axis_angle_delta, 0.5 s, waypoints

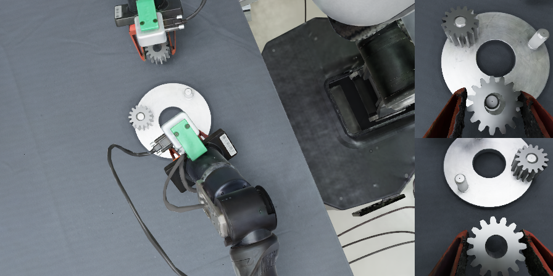R 264 -145 63, 12 62 -77, 98 -20 0, 42. L 279 26 51, 14 -62 -77, -97 -24 1, 42. Camera 294 153 823, -6 -16 -99, -93 38 0

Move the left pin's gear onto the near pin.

right position: 0.1 -0.1 0.6; rotation: 0.19 -0.84 0.51 0.3; gripper: 2.5
left position: 0.2 -0.1 1.7; rotation: -0.64 -0.68 -0.36 1.3; gripper: 2.5
